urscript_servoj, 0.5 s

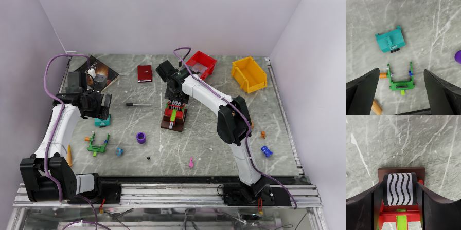R joints 40 129 116 -57 25 50, 410 -23 92, 51 -13 -85, -25 -97 0, 53. L joints 3 72 60 -45 9 15, 295 303 151, 55 -13 -83, -24 -97 0, 72. Camera -200 28 953, 52 -3 -85, 0 -100 3
servoj([0.6996, 2.2481, 2.0163, -0.9967, 0.4398, 0.8739]) # right
rq_move(107) # right
servoj([0.0602, 1.2603, 1.0469, -0.7832, 0.1545, 0.2612]) # left
rq_move(54) # left

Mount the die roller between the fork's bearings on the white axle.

servoj([0.7023, 2.2471, 2.0118, -0.9993, 0.4422, 0.8785]) # right
rq_move(222) # right
servoj([0.0784, 1.3222, 1.0785, -0.7679, 0.2464, 0.3883]) # left
rq_move(120) # left
